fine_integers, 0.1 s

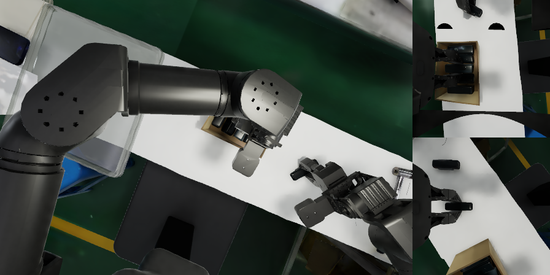R 352 -272 18, 0 0 -100, 56 83 0, 27. L 403 -35 51, 1 1 -100, 11 99 1, 33. Camera 358 64 718, -5 -1 -100, 39 -92 -1
35233,-27219,1792,9238,29990,-2,2740,40324,-3488,5064,1690,31273,90,3283

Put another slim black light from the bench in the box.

35233,-27219,1792,9238,29990,-2,0,40316,-3476,4976,1681,31345,16,4550
